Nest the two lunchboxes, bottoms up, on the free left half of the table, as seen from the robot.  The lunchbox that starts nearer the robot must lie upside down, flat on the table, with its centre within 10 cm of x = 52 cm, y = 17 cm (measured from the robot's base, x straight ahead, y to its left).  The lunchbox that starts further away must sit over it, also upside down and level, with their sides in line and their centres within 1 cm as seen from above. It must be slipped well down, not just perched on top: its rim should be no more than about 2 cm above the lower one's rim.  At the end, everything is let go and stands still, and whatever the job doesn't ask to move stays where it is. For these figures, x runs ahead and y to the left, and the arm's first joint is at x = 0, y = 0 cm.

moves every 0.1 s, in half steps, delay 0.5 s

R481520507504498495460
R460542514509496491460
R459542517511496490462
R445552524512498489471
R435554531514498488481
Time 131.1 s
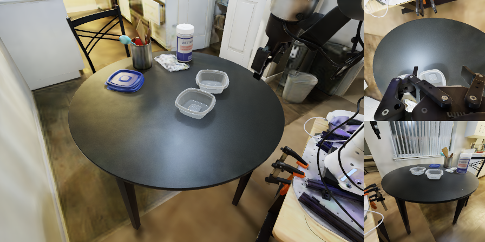C544 R560577381507597523428521434088e668497328

R425558534518498486491
R438542528513498491500
R435546527512498489500
R431548531514496488500
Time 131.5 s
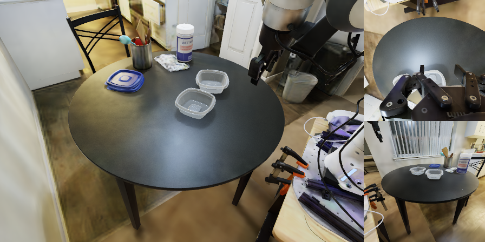C544 R557583381511596526431526433056e662495330

R423554533518496486500
R436544524512498492500
R434548525511498490500
R432550531514498488500
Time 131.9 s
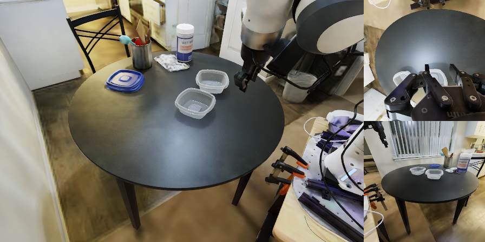C544 R550591384517593533434535434046e650492337

R427556533518496486500
R442544523512500489500
R439548525511500487500
R437550530515498485500
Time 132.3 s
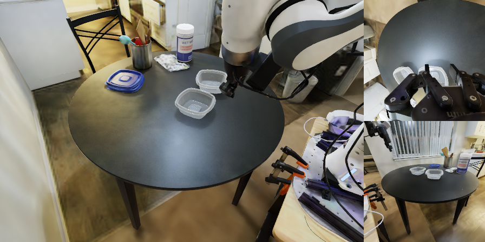C544 R542599388522589540438544435046e637492346

R430556534519498484500
R444544522513500486500
R440550524515500485500
R438552532517498485500
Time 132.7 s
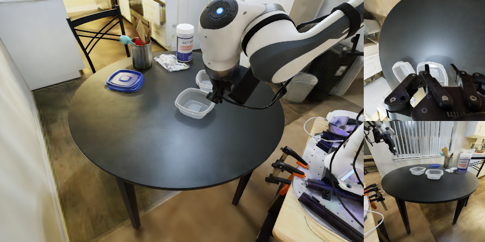C544 R535607392526585546443552436046e624495356

R430556539522496482500
R445544529516498487500
R444550531518498486500
R441550538521498484500
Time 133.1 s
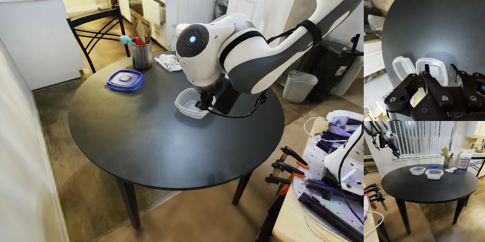C544 R528615395531579553449561439046e611502366

R435554545526496480500
R447542532519498485500
R445546533520498483500
R447542537520496483500
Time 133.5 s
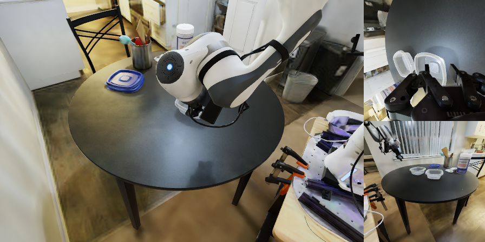C544 R522622399535573559455568442046e600510370

R446538539520496483500
R450536537519496484500
R460522527514496488500
R465516525512496489500
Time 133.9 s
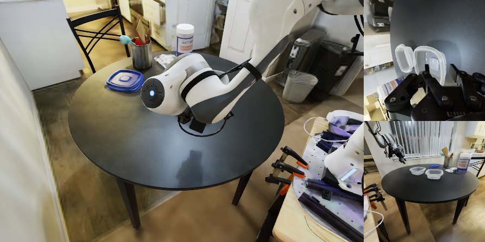C544 R515630403539564566463577448046e589521372

R470508525512496489500
R472504524512498489500
R475504522511498490500
R476504519512498492500
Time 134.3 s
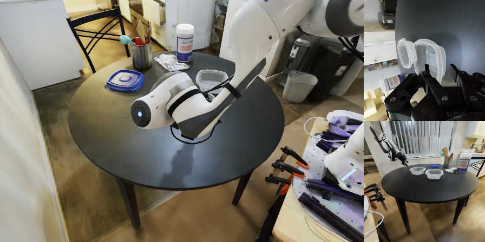C544 R510637408542556572469583454046e581533371

R478502518510496493500
R478502518510496493500
R480500517510496493500
R483496515508498494500
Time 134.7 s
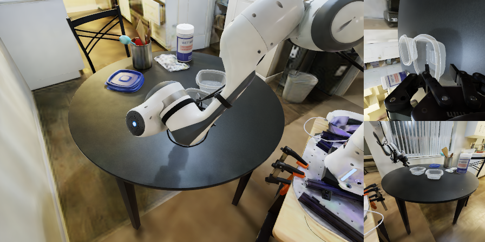C544 R507641410543550575474586457046e576540369

R486492512506498495500
R488488511506498495500
R489486510505498497500
R491486509505498497500
